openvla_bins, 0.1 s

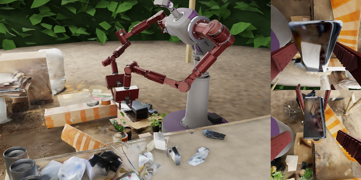R -113 41 1934, 21 94 -26, -94 12 -32, 92. L -71 120 1839, -9 83 55, -94 12 -33, 70. Camera 1058, 0 -94 -34

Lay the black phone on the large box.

130 135 125 129 128 128 255 128 128 128 128 128 128 164
